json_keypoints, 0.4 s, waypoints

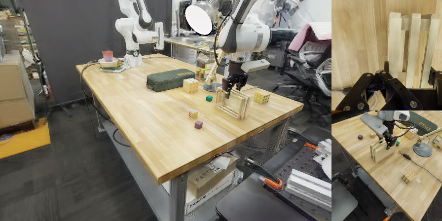R 490 -160 89, 0 0 -100, 11 99 0, 60. Camera 16 563 460, 72 -50 -49, -58 -82 -1
{"arm": {"points": [489.6, -159.7, 209.4, 485.2, -199.2, 89.4, 494.1, -120.1, 89.5]}}

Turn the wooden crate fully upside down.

{"arm": {"points": [490.2, -126.1, 222.1, 484.1, -175.7, 111.3, 488.4, -137.8, 101.1]}}
